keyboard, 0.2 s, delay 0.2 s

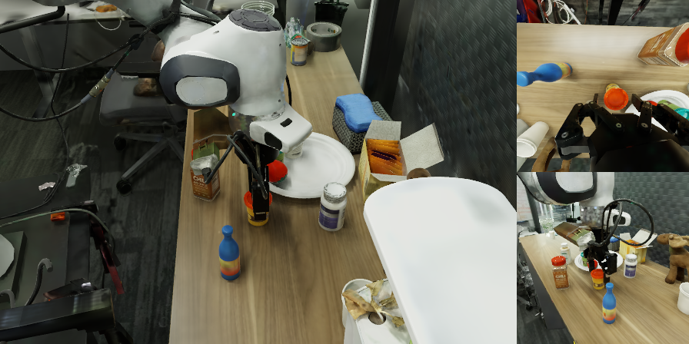R -4 590 606, 0 100 0, -8 0 100, 73. Camera 635, 0 65 76, 100 1 0

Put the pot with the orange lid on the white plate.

> w1 x40
